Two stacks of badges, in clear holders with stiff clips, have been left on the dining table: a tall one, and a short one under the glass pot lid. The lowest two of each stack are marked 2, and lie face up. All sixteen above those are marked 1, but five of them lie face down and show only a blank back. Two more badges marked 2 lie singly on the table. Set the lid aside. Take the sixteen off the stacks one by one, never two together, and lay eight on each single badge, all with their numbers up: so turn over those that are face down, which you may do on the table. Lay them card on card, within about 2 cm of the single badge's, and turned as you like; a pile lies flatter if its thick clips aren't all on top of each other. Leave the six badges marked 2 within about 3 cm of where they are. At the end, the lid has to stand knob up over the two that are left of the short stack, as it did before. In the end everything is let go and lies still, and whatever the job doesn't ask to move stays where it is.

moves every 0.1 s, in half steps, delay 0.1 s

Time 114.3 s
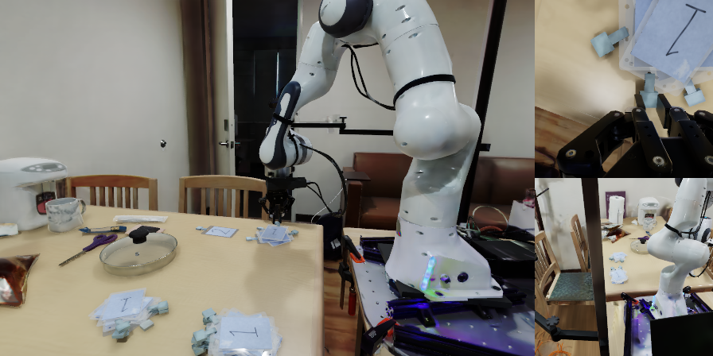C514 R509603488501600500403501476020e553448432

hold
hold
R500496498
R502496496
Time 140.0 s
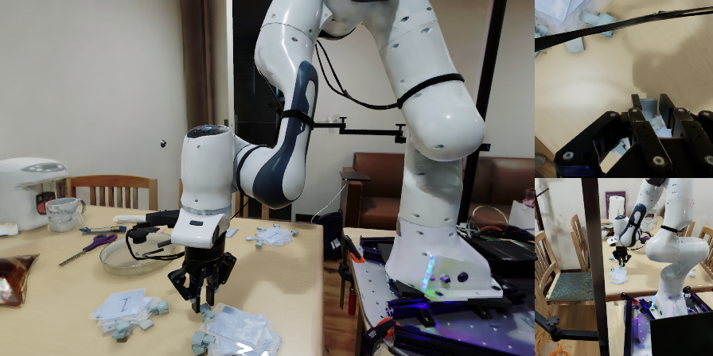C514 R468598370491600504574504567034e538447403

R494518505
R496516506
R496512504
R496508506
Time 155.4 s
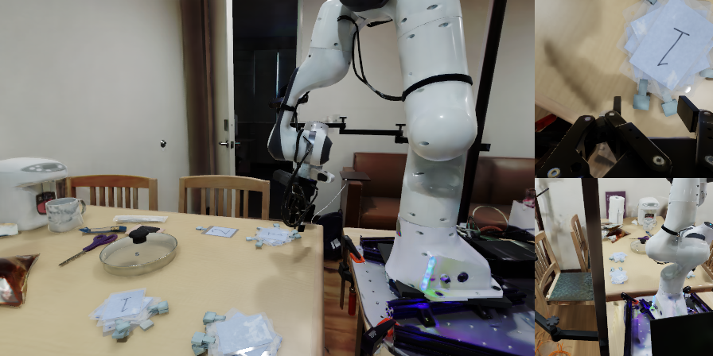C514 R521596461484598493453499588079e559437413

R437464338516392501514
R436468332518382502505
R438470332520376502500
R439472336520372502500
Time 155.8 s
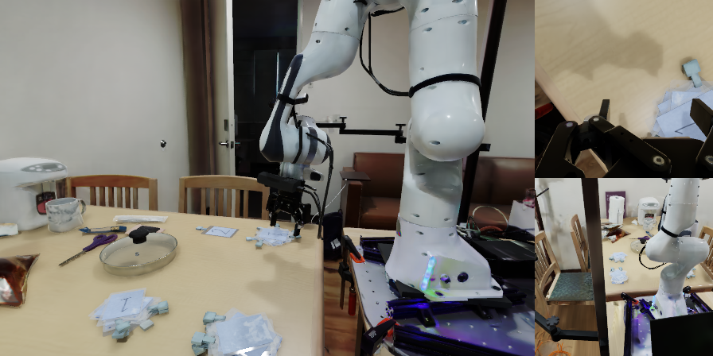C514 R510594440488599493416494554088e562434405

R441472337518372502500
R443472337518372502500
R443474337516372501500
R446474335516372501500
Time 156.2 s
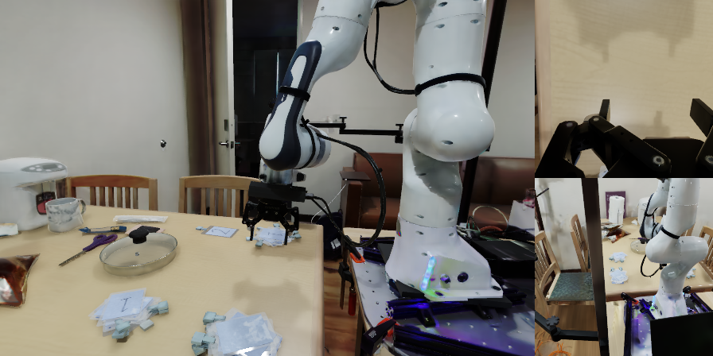C514 R498591416491599494401491491088e563433398

R446476335512372499500
R444476333510372497500
R444478333511372493500
R444480335511372491500
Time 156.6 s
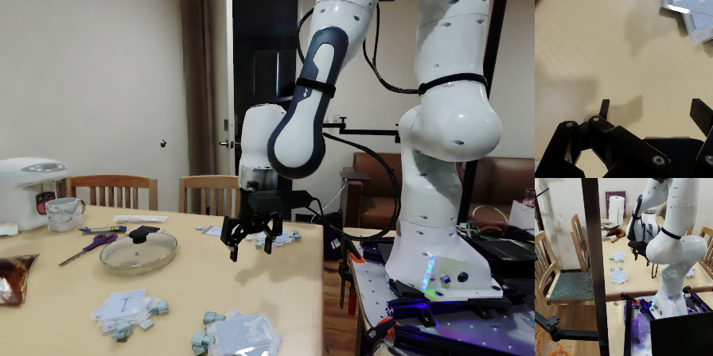C514 R488587390492600496427491432088e562433393

R447486343511378489500
R448492351511384489500
R456496376511400489500
R461500396511414489500
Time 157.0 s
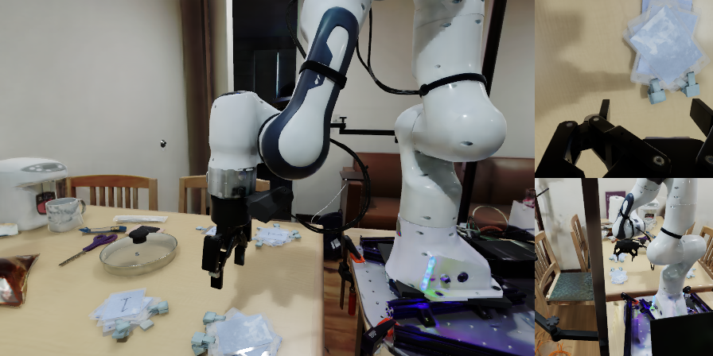C514 R479584366495600496478495403088e559434389

R474504430509436491500
R482506452509452491500
R494506477509470493500
R501506494509482493500
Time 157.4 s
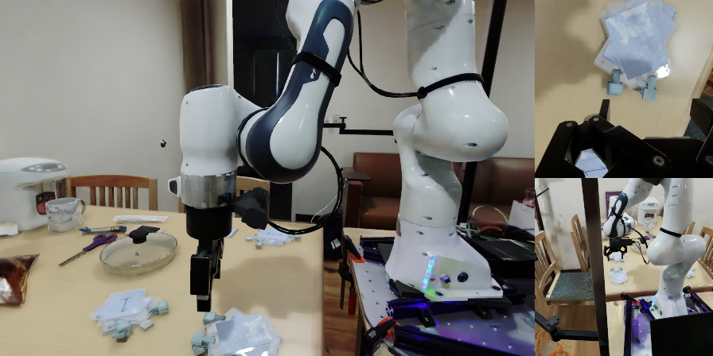C514 R475583355497600497504497400088e554436387

R508504503509490493500
R509502507506494495500
R511502507506494495500
R511502507506496495500
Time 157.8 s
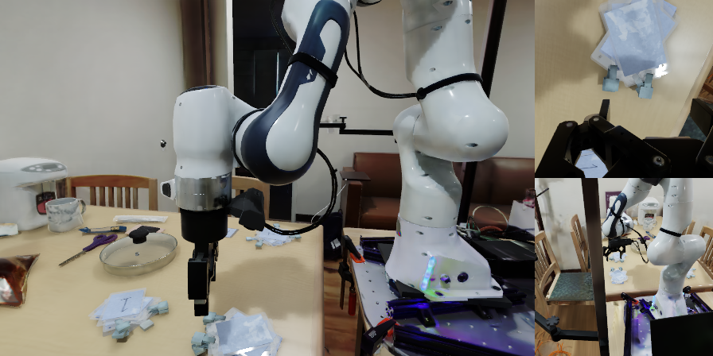C514 R474584355498600497507497400088e553437386

R510502505506496495500
R506500504
hold
hold
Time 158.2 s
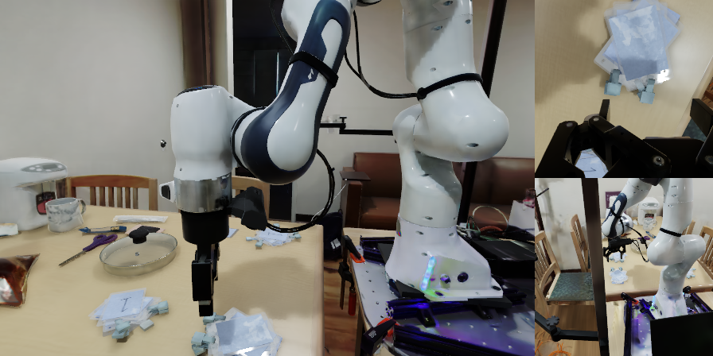C514 R476584355500600500510500401088e553437386

hold
hold
hold
hold
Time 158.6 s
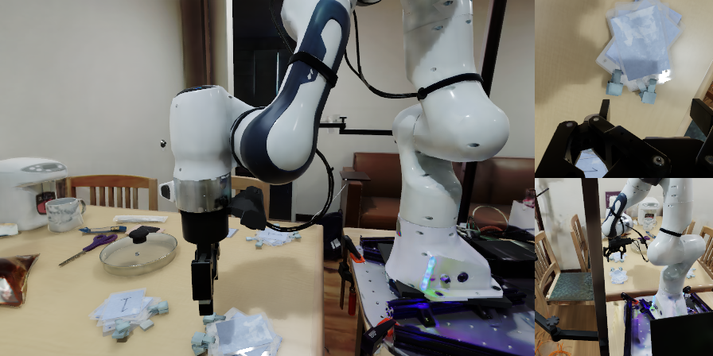C514 R476584356500600500509500400088e553437386

hold
hold
hold
R492516495502508504460
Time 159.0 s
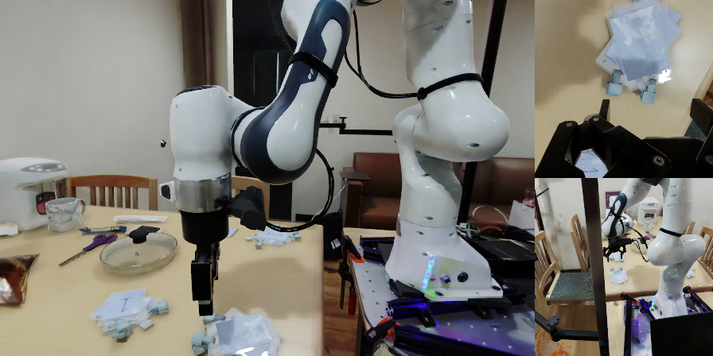C514 R476584356500600500509500400088e552437386

R485532491501516508460
R473556484501526514460
R464574477500534520460
R466574477498528518467
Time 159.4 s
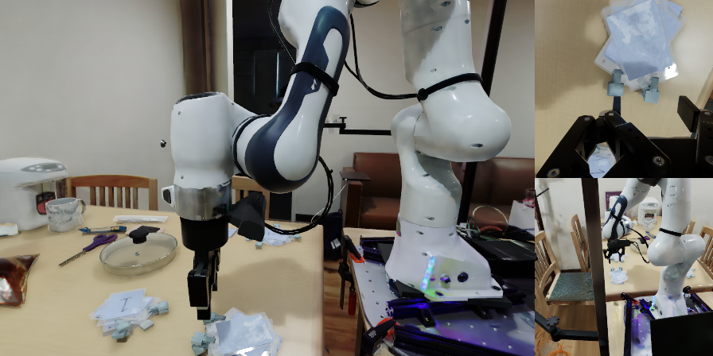C514 R474589355496600503498503400057e549439384

R472566480497522514477
R477550484497512510486
R481536488497506508495
R485522491496502506500
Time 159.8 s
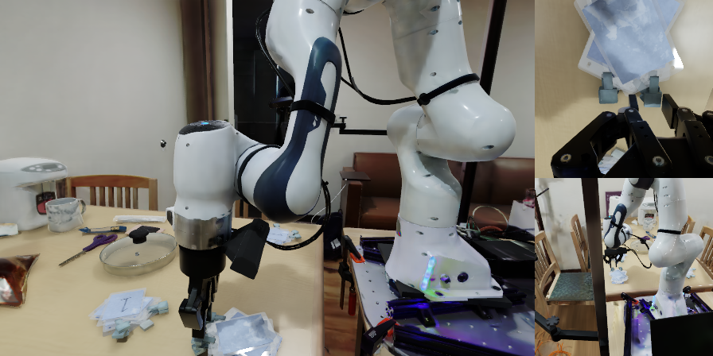C514 R471597354492600505489504401033e543444381

R487514491496502504500
R489508493496500504500
R491508493496500504500
R493508493496500504500
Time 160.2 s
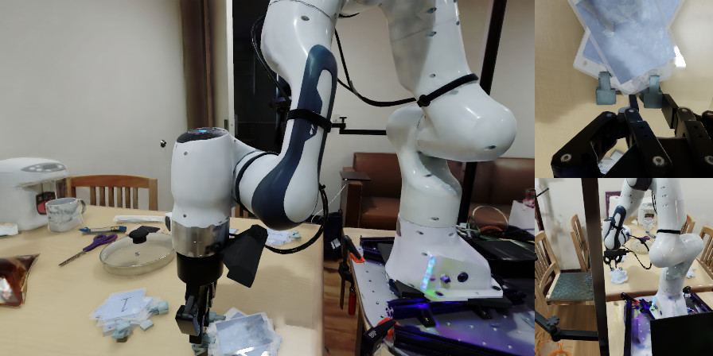C514 R471599354492600505488504401033e541445380

R495508494496500504500
R495506492496500504500
R495504492496500506500
R495504492496500506500
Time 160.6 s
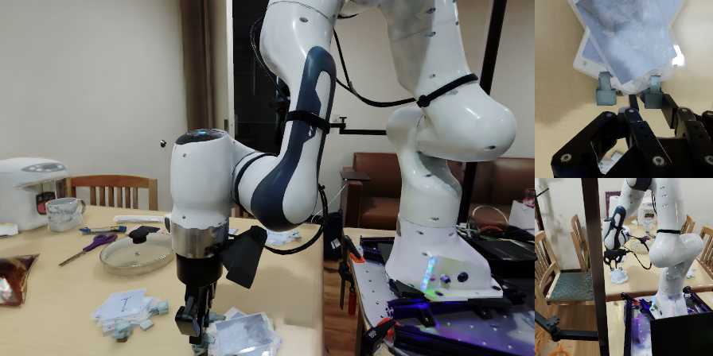C514 R471599354492600505488504401033e540445380

R495504492496500504500
R499504494
R500502498
hold
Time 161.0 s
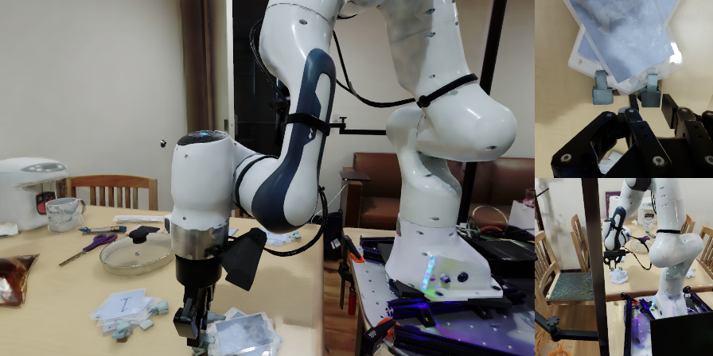C514 R470600353491599504488503401033e540446380

hold
hold
hold
R502500502498500500467
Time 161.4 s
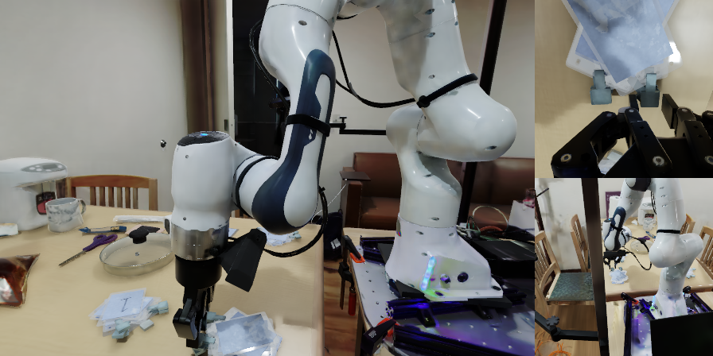C514 R470600353491599504488503401033e540446380

R502500502498500500467
R502500502498500500470
R504500500500498500479
R504498498500498500480
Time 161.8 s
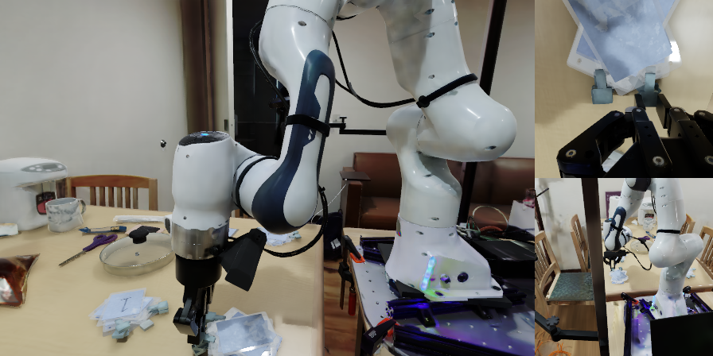C514 R469600353490599503488502401020e540446380

R504498498500498500480
R504498498
R504498498
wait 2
R498492500
R494484501
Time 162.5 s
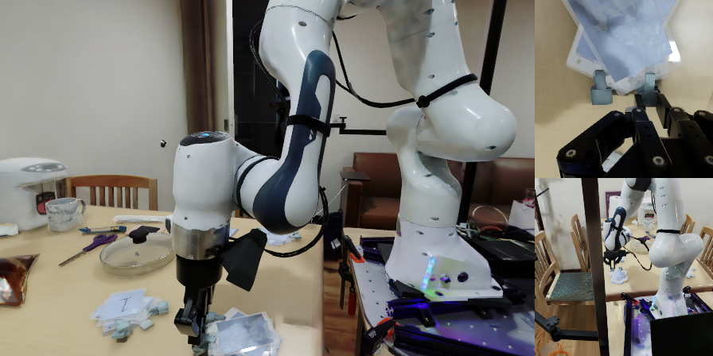C514 R470600353490599503489502401020e540446380

R480482502
R467482505
R469492505
R473502506
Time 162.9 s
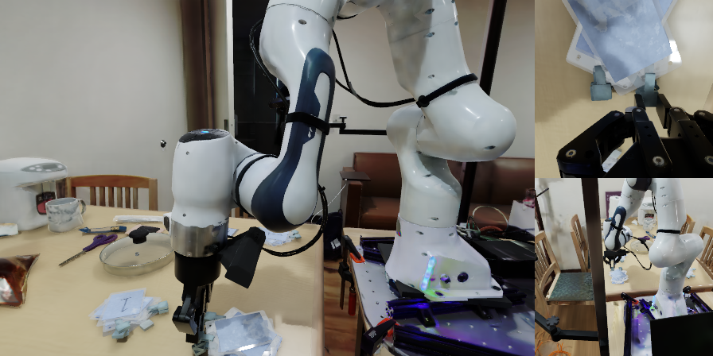C514 R468598353489599502489501401020e540446381

R482506502
R484506501
R484506501
R484506499
R484506501
R486506501
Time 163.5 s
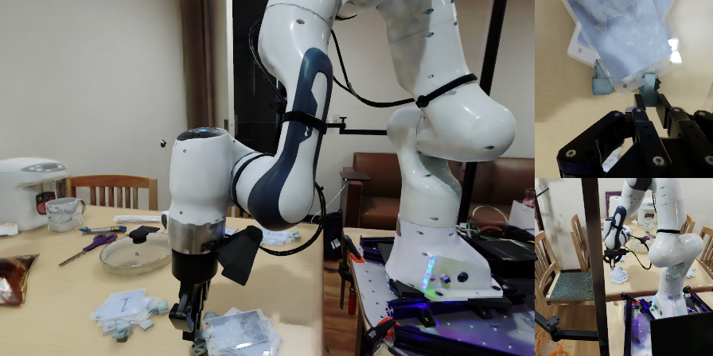C514 R467598353489599502489501401020e539446381

R488506501
R492504501
R496502500
hold
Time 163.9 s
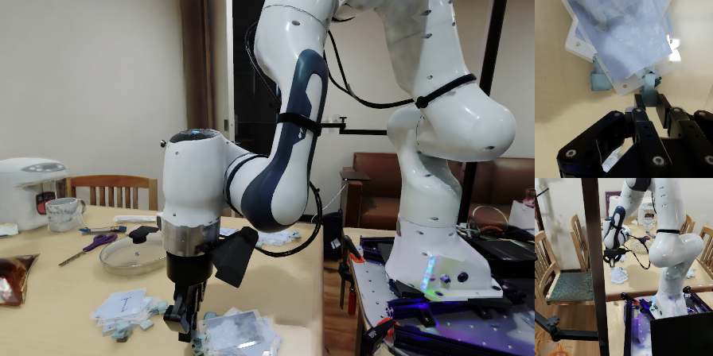C514 R465599353490599503489502401020e538447381

hold
hold
R498502502500500500514
R492506501500500500513
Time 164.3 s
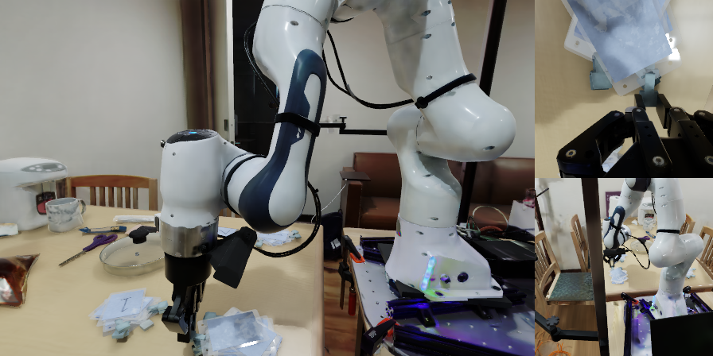C514 R465599353490599503489502401020e538447381

R490512501500500500513
R490518503500500500506
R492516503
R494512503
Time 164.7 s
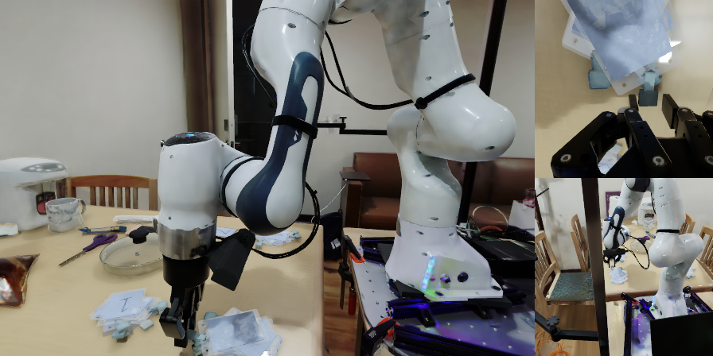C514 R464601353491600503489502401033e537448380

R494506501
R496502502
R496500502
R496500502
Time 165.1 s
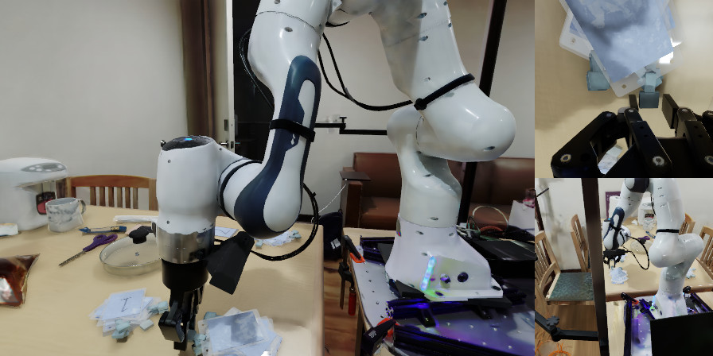C514 R464601354491600503488502401033e536449380

R498500504
hold
hold
hold
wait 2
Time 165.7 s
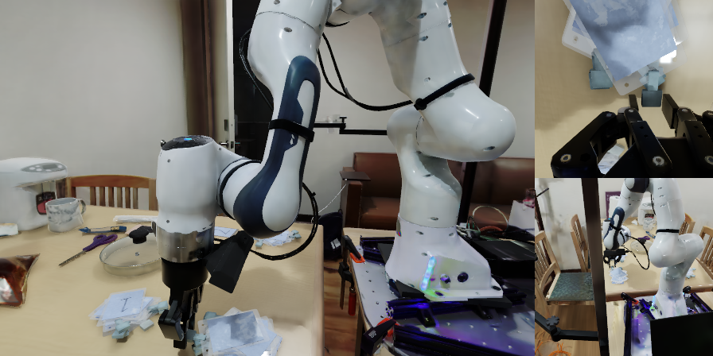C514 R464601354491600503488502401033e536449380

hold
R502500498500500500467
R502500498500500500467
R502500498500500500470
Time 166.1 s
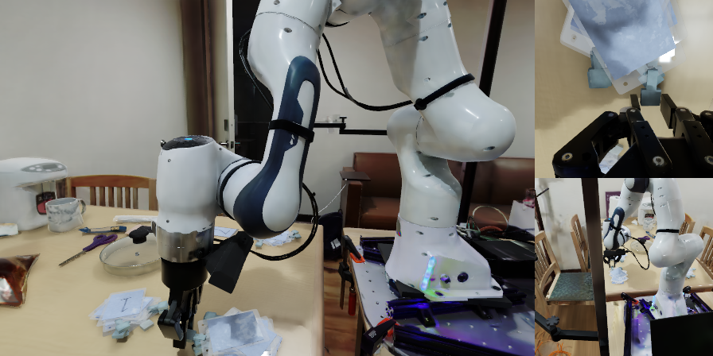C514 R463601354490599503488502401022e536449380

R502500498500500500479
R502500500500500500479
R502500500500500500479
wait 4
R502478502
R502458502
R511440517502478498490
R521428532502456496490
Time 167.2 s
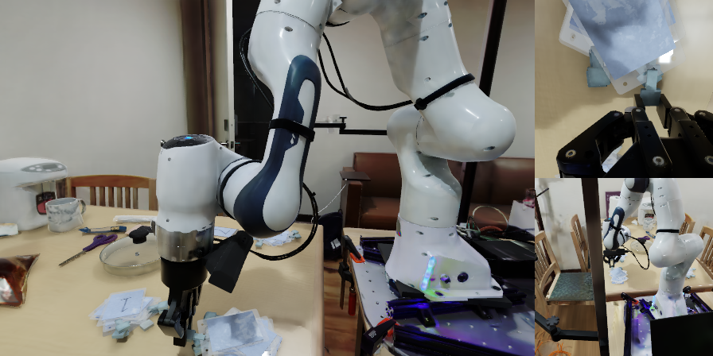C514 R463600353489599503491502400021e537447382

R541434558505426492490
R554444577509406489490
R565456590509390487490
R568460594509380487490
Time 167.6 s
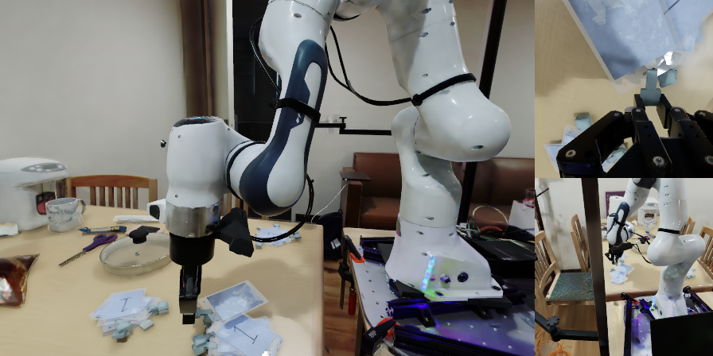C514 R468593363491600501540504409021e544442389

R567462590509378489490
R555468567507408491490
R554466569507406491490
R555466565505406490490
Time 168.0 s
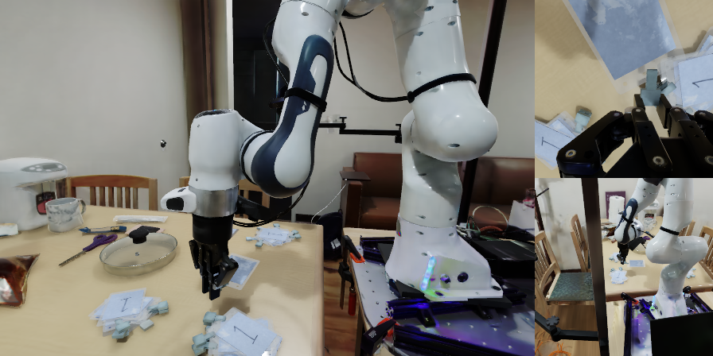C514 R474591373494600500577505436021e549439395

R546468554505422492490
R547466564505418492490
R538470549504436494490
R536466545497440492490
